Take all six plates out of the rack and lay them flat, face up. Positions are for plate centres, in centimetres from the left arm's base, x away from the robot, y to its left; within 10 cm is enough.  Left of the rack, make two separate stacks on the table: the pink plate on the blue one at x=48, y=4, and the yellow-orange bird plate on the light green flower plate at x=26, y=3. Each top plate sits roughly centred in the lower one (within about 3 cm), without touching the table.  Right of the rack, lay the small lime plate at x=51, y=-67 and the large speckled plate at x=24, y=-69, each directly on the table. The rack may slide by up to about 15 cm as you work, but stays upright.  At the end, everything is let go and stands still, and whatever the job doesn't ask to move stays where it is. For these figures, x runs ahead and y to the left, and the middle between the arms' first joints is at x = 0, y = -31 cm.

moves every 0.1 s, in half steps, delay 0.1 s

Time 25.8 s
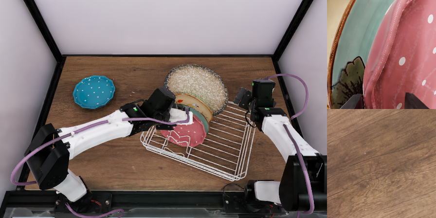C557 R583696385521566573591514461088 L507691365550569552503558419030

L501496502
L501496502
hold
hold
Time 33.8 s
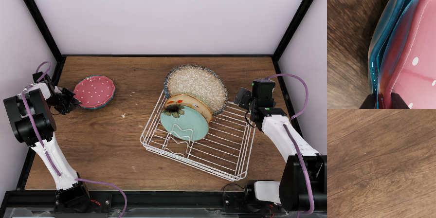C557 R583696385521566573591514461088 L399726399536584541548445569009

L491500523514502503492
L493500522514502503492
L493500522514502503492
L493500522514502503492
L493500522514502503492
L494500519511502502492
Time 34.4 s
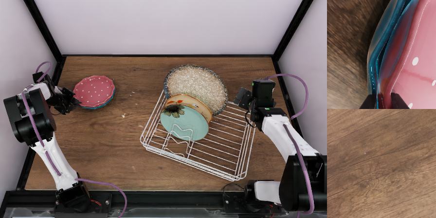C557 R583696385521566573591514461088 L398726399536583542547445569009

L495498518511502502492
L497498517510502500492
L497498514508502502492
L500498510506502501492
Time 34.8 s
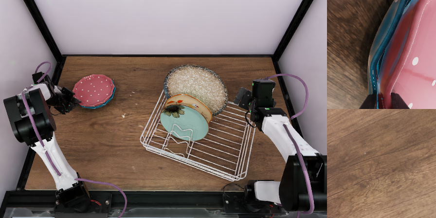C557 R583696385521566573591514461088 L398726400535582545548443567009

L498498508
L500498507
L500498507
L501498504
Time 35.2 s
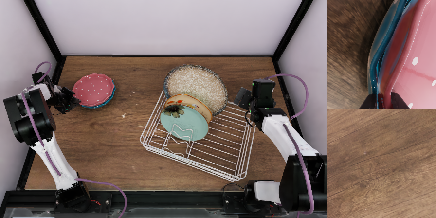C557 R583696385521566573591514461088 L397726401535582546548442566009

hold
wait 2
L502498503500502500524
L505496504500502500524
L506494505500500500521
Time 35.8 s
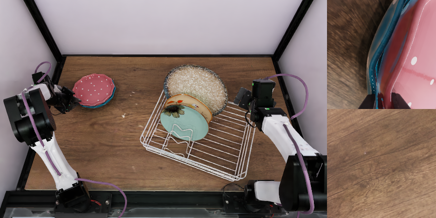C557 R583696385521566573591514461088 L397725402536581547548441564021

L504496495491498501500
L498480487491498501500
L495470479490498500500
L489456469490498500500
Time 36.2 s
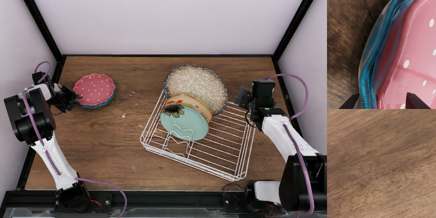C557 R583696385521566573591514461088 L397726404536579549548439563031

L484444462491498501500
L483418461491498501500
L480392460492498503500
L490382463500506507500
